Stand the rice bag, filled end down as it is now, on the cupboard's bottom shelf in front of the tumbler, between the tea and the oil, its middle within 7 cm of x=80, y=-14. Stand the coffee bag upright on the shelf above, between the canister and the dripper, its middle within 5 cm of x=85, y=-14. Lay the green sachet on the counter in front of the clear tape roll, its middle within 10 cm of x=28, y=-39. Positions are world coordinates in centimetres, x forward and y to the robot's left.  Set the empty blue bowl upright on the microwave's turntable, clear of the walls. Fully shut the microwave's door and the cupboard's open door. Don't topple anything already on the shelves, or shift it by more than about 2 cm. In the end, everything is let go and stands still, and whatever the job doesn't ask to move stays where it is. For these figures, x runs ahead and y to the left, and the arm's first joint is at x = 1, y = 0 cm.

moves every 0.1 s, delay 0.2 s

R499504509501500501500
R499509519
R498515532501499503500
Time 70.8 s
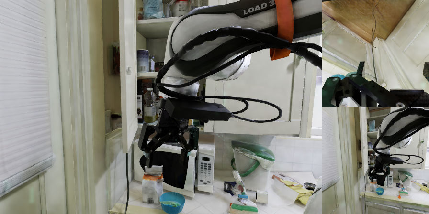C505 R502548357486599504409489460088e607484281

R498520543501498504500
R498521546501497504500
R498522549500496504500
R497522549500495504500
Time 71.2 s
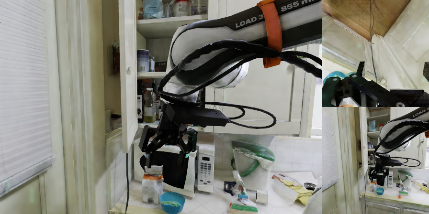C505 R501552365482598505409485460088e605483284

R497522550499494504500
R497517538499495503500
R497517539499495503500
R496517541500494505500
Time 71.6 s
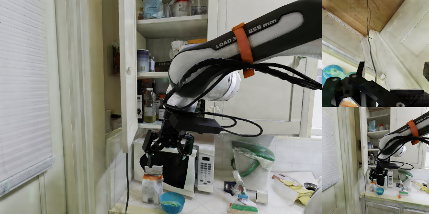C505 R501559378477597503412480457088e600477291

R495518546500493507500
R495514537499495505500
R494515538499495507500
R492515540500494508500
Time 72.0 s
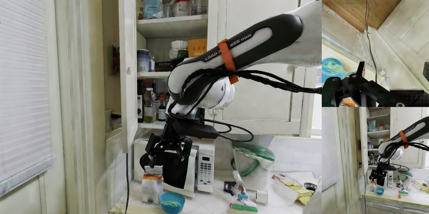C505 R501564388473596502415477453088e596474298

R492516546501493510500
R493512536500495508500
R493513538502495509500
R491513540504495511500
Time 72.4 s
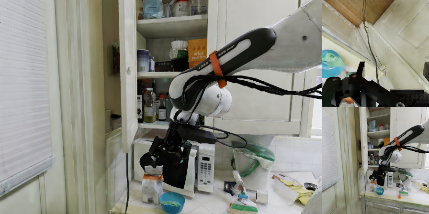C505 R502569398466594501419471449088e593472306

R492515545506495513500
R494512536504496510500
R496514538507497510500
R496514542511497512500
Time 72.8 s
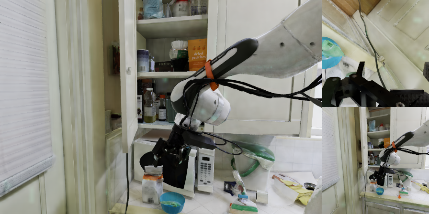C505 R502573408457590503424465445088e590470314

R496513540512497511500
R501516541515498511500
R503517541517499512500
R504515539519500512500
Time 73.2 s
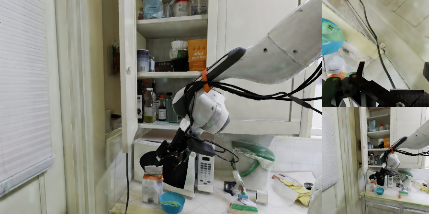C505 R501578420444582513430462440088e588470323

R506515535519501510500
R506512532519502508500
R504508532519502507500
R504507533520502507500
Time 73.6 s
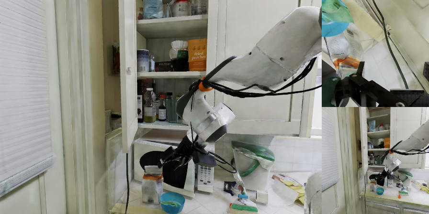C505 R503582427435572525433463435088e586470328

R505507534522503506500
R504507534524503507500
R504508535525503508500
R505508536526504508500
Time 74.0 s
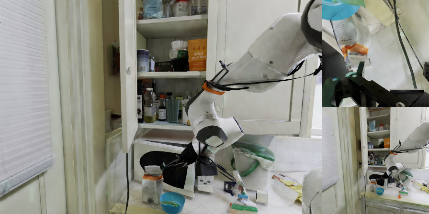C505 R504584433430560540434469431088e582470333

R508509537526505507500
R508508528520504504500
R507510523517504502500
R504508519515503502500
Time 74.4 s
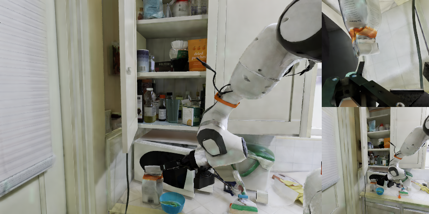C505 R505587442427541555434480428088e576471338

R503506518515503502500
R504506514512503502500
R504506513509503501500
R503506512508503500500
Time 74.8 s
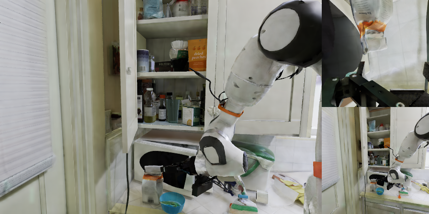C505 R505589445427532561433486427088e571472342

R501505513507502500500
R500505513507502500500
R501505512506502500500
R502503511505502500500
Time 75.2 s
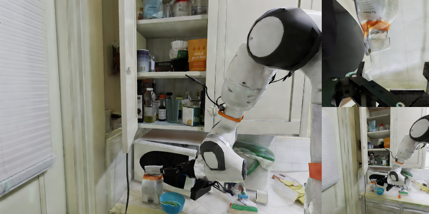C505 R504590447427528563433489427088e568473344

R503501510504502500500
R503499510503502499500
R503498509503502499500
R503498509503502499500
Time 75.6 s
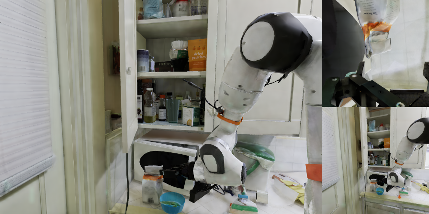C505 R504591447427527563433489427088e566474345

R502499508
R501500505
R500501502
hold
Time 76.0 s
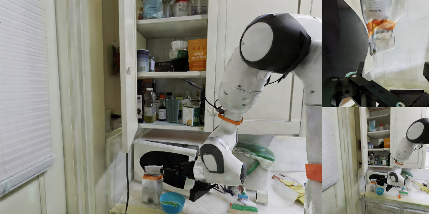C505 R505591449429526565431492428088e566474345

hold
hold
hold
hold
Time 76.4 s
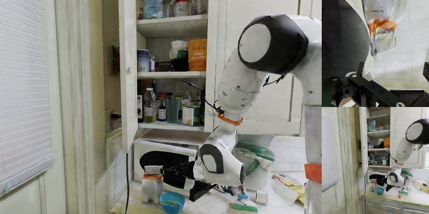C505 R505591449429526565431492428088e565475346

hold
R494504506
R488508512500501500500
R479515521
R471522527500502500500
R476520523
R474521525
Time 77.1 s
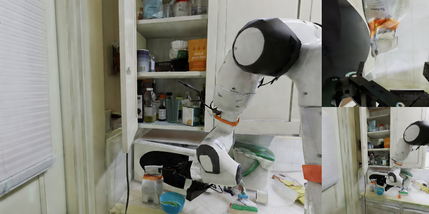C505 R500593454430525567430492429088e559477349

R472519527
R472515528e461522513
R472513527e463522510
R475512522
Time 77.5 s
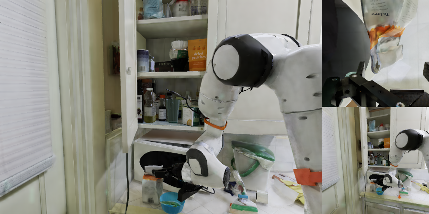C505 R494597460430525568429494430088e551482353

R479510519
R487507514497500500460
R493504510497501500460
R497501506497501500460
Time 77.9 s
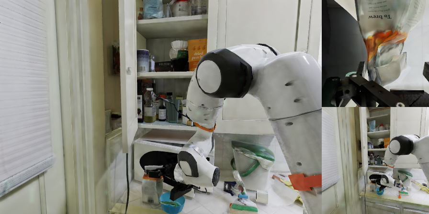C505 R487600466430525567430493429080e544487356

R499499503497501500460
R499499501497501500460
R499499501497501500460
R499500500498500500460
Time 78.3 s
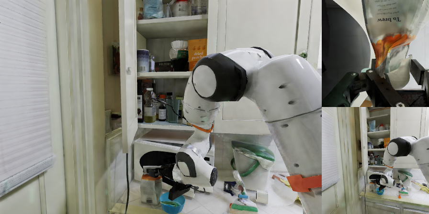C505 R487600467430525567430492429040e542488357

R500500500499500500465
R501500500499500500469
R501500500499500500469
R501500500500500499469
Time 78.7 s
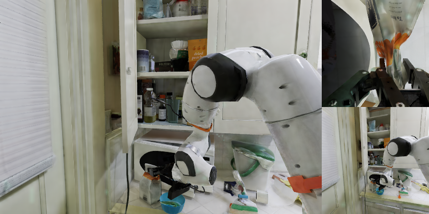C505 R486600467430526567429491430032e542488356

hold
hold
hold
hold
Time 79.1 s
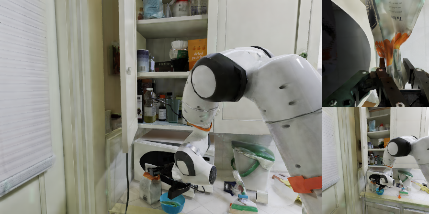C505 R486600467431526567429491430032e542487356

R501494499
R501488498
R501479496
R501470493
R500466492e518482482
R500464491e518482482
R499472490501498502490
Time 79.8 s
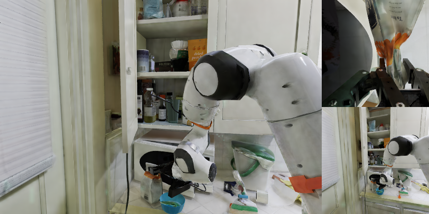C505 R487596468432528568428493431032e543486354

R499482489500498503490
R499488490500498503490
R500491491499498503490
R500491492500498503490
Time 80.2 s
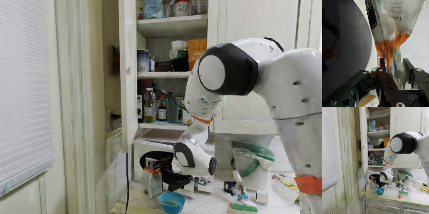C505 R487592467432527568428494431032e545484351

R499490492500498503490
R499490493500498503490
R499491495
R499494497
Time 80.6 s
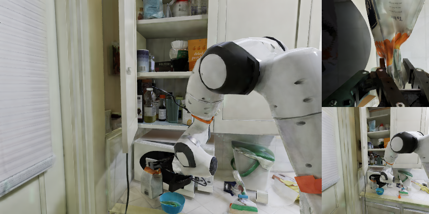C505 R487592466431528567429492430032e546483351

R499497499
hold
R500502501
R500502501
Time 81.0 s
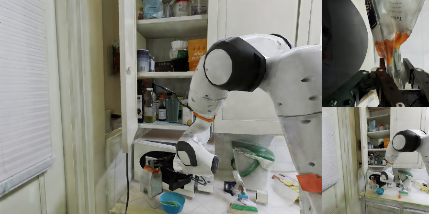C505 R487590465430526567430491429032e548482350

R500502502
R500502502
R500502502
R500502502
R500502502
R500502502
R503492500
R506482497
R507461496501501499490
R508441494
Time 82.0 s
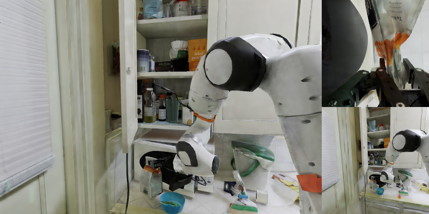C505 R487589465430526566430491429032e550481349

R507424493
R506413494
R505409496
R504410497501501500490
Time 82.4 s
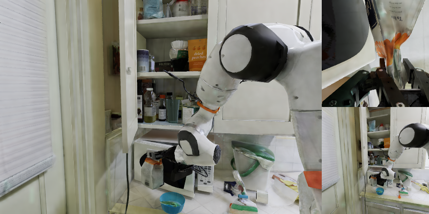C505 R489573466430526567430492429032e559476345

R501413498
R499417499500500500490
R496419500
R495419501500500499490
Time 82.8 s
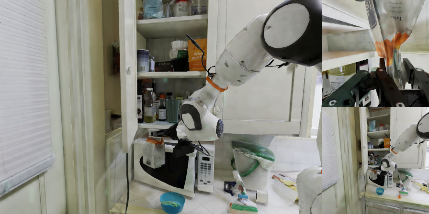C505 R491545467430524568429493429032e575471338

R494419502500500499490
R494419503
R495419504500500500490
R495419505
